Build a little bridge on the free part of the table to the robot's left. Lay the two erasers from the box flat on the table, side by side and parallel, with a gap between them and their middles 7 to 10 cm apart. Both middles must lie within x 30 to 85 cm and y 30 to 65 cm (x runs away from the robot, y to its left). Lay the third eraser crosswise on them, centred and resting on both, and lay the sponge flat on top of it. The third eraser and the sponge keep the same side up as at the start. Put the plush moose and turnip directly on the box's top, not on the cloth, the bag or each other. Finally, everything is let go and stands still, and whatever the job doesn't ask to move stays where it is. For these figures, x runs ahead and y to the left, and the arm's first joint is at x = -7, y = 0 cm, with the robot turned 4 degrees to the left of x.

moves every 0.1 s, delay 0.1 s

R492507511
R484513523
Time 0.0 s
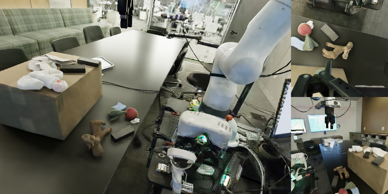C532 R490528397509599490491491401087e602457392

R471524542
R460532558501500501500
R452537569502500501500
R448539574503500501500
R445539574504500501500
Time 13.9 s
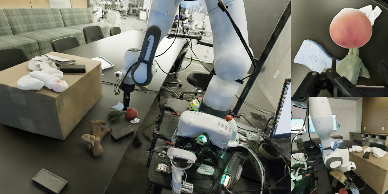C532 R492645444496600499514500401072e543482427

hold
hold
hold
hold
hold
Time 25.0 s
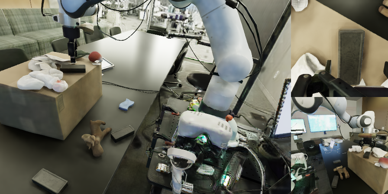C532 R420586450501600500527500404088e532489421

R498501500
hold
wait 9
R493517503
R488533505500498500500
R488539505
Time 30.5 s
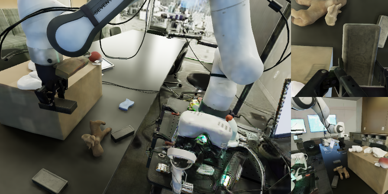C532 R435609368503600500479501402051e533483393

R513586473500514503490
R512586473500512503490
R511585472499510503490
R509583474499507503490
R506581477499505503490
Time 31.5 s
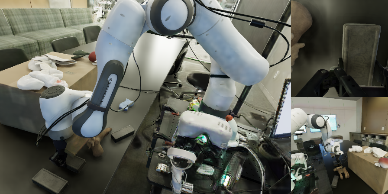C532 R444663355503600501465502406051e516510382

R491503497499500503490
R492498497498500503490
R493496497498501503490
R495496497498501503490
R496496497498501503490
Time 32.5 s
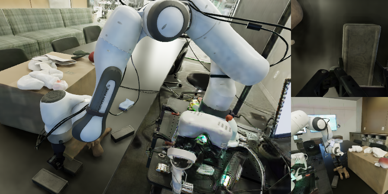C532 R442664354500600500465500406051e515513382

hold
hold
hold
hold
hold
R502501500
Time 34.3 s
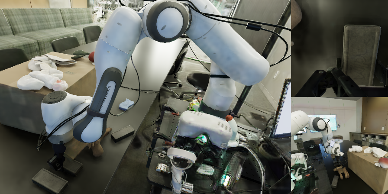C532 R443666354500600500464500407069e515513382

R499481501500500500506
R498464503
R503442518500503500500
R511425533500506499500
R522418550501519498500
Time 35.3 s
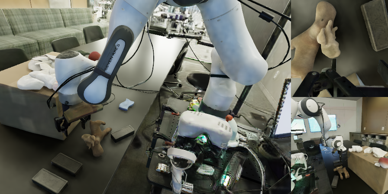C532 R447634381498600500422499438072e528487391

R541480569500546498500
R537498564499540498500
R526515542499528499500
R516527524499518500500
R507522507499509501500
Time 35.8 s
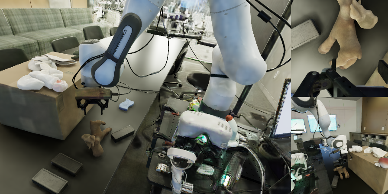C532 R459633405501600500402501481072e534481396

R500515498499504501500
R497506496
R495500496
R494497496
R494497496
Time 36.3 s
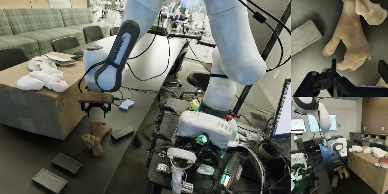C532 R460638405501600500401501485072e532483396

R495497496
R496498498
R498499499
hold
hold
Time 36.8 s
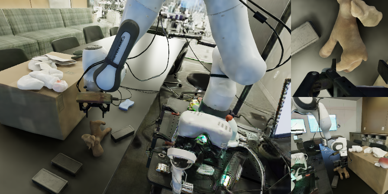C532 R459637404500600500401500485072e532483396

hold
hold
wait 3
R499516500
R497531499
R496544499
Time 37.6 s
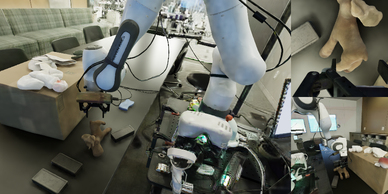C532 R459639404500600499401500485072e530485396

R494552500
R494548500
R493541501
R493526501
R493514501
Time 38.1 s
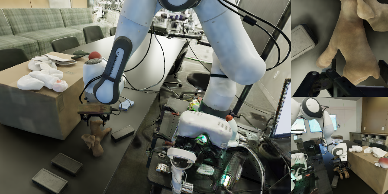C532 R459653404501600500401501485072e524493397

R494506501
R495503501
R496502501500500501460
R498503501501500501460
R499503501501499500460
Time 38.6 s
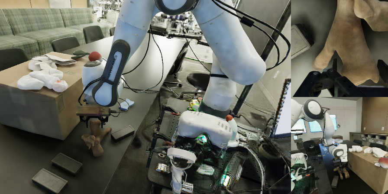C532 R458654404500600500401500486060e523495397

R499503501501499500460
R500503501501499500460
R503504500500500499460
R504505500500500499460
R504505500500499499460
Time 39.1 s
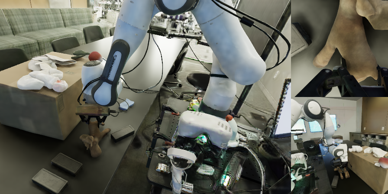C532 R457654404500600500401500486043e523495397

R504505500500499499460
R504505500
R504505500
R504505500
R504492500
R504479500
R505454502500496499490
R507430504500493499490
R513413507501479498490
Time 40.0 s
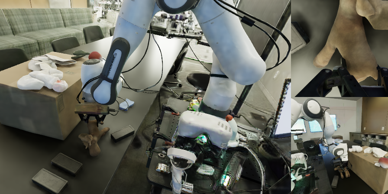C532 R454646404498600499402498481043e528489397

R519403510501466497490
R524410512501455497490
R527421512501450497490
R527434511502447497490
R527442510502446497490
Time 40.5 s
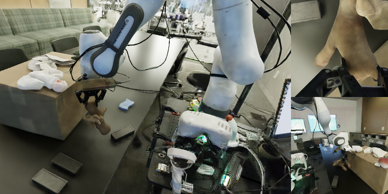C532 R455618408498600498426497433043e542474400

R525446509502445497490
R523446509503445498490
R522446511503445498490
R521445512503445498490
R519446514503445498490
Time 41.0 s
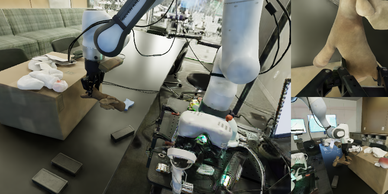C532 R456602410498600498479497402043e553467402

R517446516503446498490
R512448517503446498490
R508448518502446498490
R501451520502446498490
R497453522501446498490
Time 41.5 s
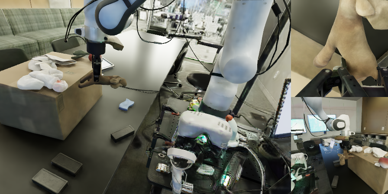C532 R457583417498600500552501414043e562462401

R491459524501447498490
R486463526500447498490
R478470530500447497490
R471476533500446497490
R457486542500450497490
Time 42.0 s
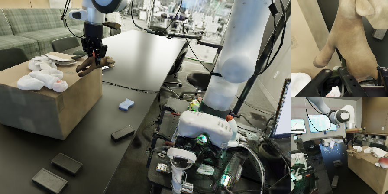C532 R449571428498600500594502466043e559464405

R446495550500453497490
R444510551500467497490
R446523550501479497490
R461535536501489496490
R474540523502494496490
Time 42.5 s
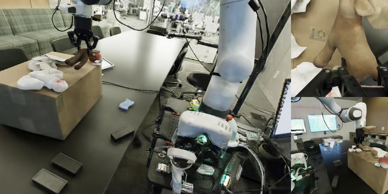C532 R433577444498600498600502498043e547473412

R486534512502497496490
R493524507503498498490
R495510505503498499490
R497501505503498500490
R497497504503498500490
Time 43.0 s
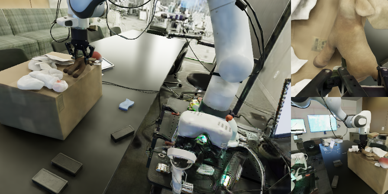C532 R430585445500600497600500499043e540479416

R498497504503498500490
R498498504503498500490
R499498504503498499490
R499502503503498499490
R499507502
R499507500
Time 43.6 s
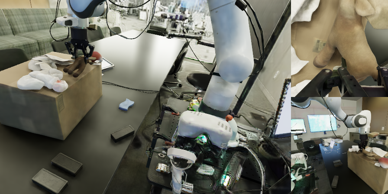C532 R430585446500600499600500501043e540479416

R499506500
R499503500
R499502500
R499502500
R499502500
R499502500
hold
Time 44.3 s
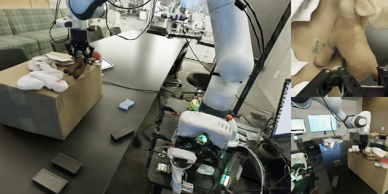C532 R430586446501600500600499502043e539480416

hold
hold
hold
hold
hold
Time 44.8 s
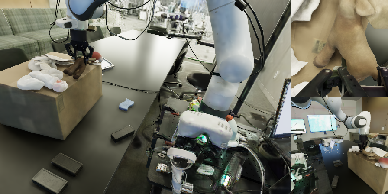C532 R430587446501600500600499502043e539480416

R500500501500501500528
R500500501500501500528
R500500500500501500528
R501500500500501500521
R501484499500501500512
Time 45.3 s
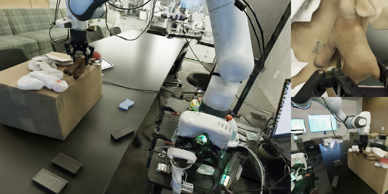C532 R430587446501600500600499502067e539480416

R501469499
R509460493
R520456487
R538471474
R553488463
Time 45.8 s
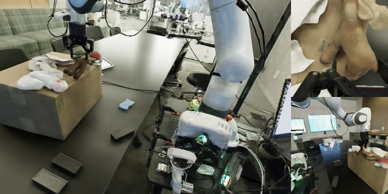C532 R429577446498600502600502501071e542477414

R569514452498504498507
R577531447498508499507
R581543446498515500506
R583548448499520500500
R582551451499525500500
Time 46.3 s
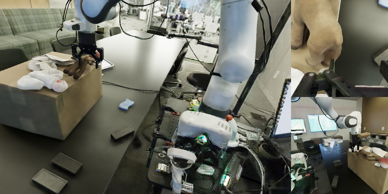C532 R448589431501600501600499490078e551469408

R580551453499528500500
R577553458499530501500
R574555461500530501500
R571559467500530501500
R568561472500530501500
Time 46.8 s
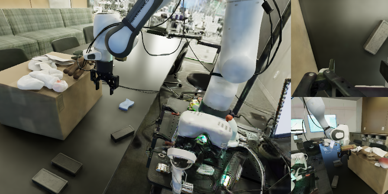C532 R471613415501600500590499456078e553467405

R562567478500529500500
R558572481500528500500
R550575484500523499500
R544575486501519499500
R531565490501512499500
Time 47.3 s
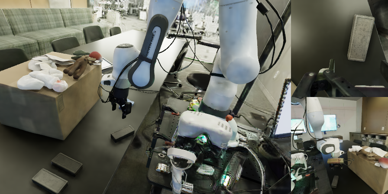C532 R492641408500600500569500428078e541475404

R521556494500507500500
R511535497500503500500
R504518500
R501505501
R500498499
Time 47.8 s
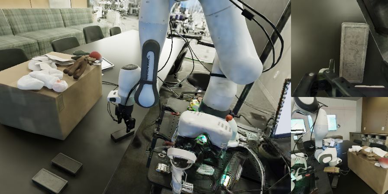C532 R495653407500600500566500425078e531485403

R502496498
R503496498
R504496498
R504496499
R504496500
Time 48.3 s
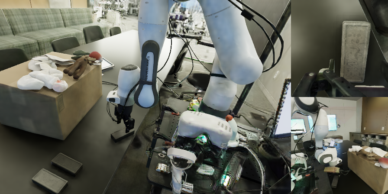C532 R495653407500600500566500425078e530485403

R504496500
R503496500
R502497500
hold
hold
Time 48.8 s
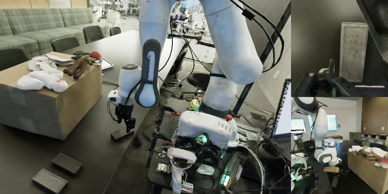C532 R496652407500600500566500425078e531485403

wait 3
R500518503
R500535506
R500544505
R498549504
R496540502
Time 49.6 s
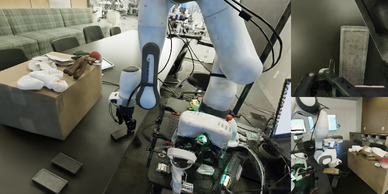C532 R497658408501600500566500424078e528489404

R494529502
R493518501
R493511501
R494509501500500501460
R495508501500500501460
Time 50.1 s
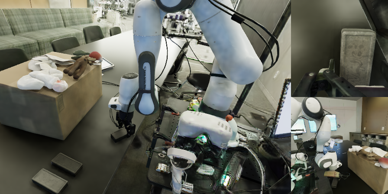C532 R497663408501600500566500424075e524495405

R496508501500500500460
R498507501500500500460
R499505500500500500460
R499504500500500500460
R499504500500500500460
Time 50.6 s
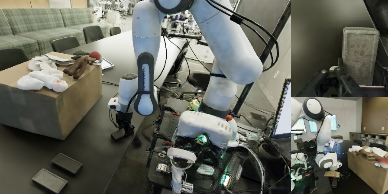C532 R496664408500600500566500425051e523495405

R499504500500500500460
R499504500
R499504500
R498491499
R497477498
R485465483500499500490
R474453468500498500490
R462454446500493498490
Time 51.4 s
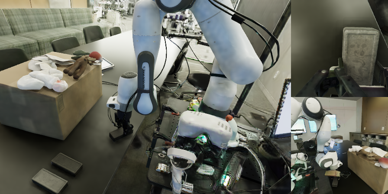C532 R492660406498600500566501425051e525493402

R453458431500489497490
R447467423500484497490
R445475423500481497490
R443482426500480497490
R441486431501479497490
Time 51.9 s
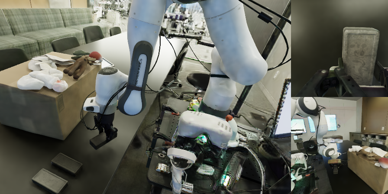C532 R471649378498600500580501440051e528488390

R438490433501478497490
R436494433501478497490
R437503434500482497490
R438510436500486497490
R452523450500491497490
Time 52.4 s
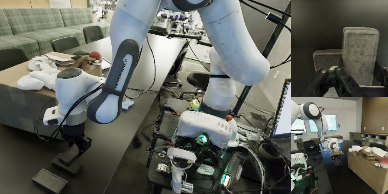C532 R448645353498600500592502460051e524495381

R464533464500494497490
R479535480500496497490
R488532491500498498490
R494520496500498498490
R496508497
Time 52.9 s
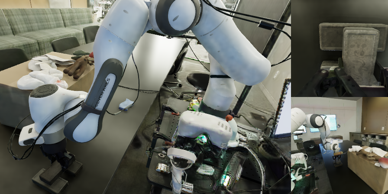C532 R440656345499600500593501463051e518508377

R496499498
R497495498
R499495498
R501497499
R503502499
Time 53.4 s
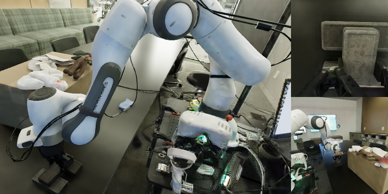C532 R438656344499600500593501464051e517510377

R503506498
R503507498
R502506498
R501504497
R501503497
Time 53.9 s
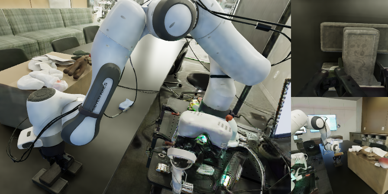C532 R439657345500600500594500465051e517511377

R501503497
R501503498
R501503498
R501503498
R501503498
R501502498500500499521
R501502498500500499521
R501502498500500500521
R501501499500500500514
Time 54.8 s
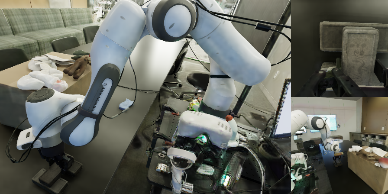C532 R440659344501600500594499465070e517511377

R500484503500501500505
R500468505
R514457519
R530450533
R551456554500501499508
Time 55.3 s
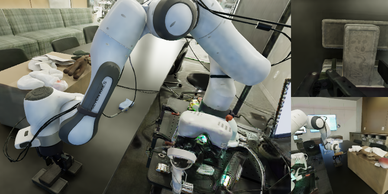C532 R439653345500600500594500465072e519507379

R566462568500502499508
R571471578499503500506
R573477582499504501500
R567480586499504502500
R561481588500505502500
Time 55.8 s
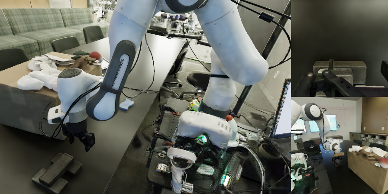C532 R459648374502600500592498460080e525492391

R553482589500505502500
R547483589500505502500
R541484589500505503500
R537486589500505503500
R534487589500505503500
